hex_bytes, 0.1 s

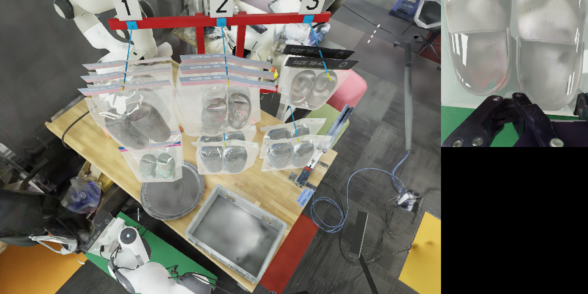R -471 1537 321, -29 95 15, 46 0 89, 47. Camera 1439, 1 86 50, 100 -1 0

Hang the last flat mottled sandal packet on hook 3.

77E7F57D6800800800EDF
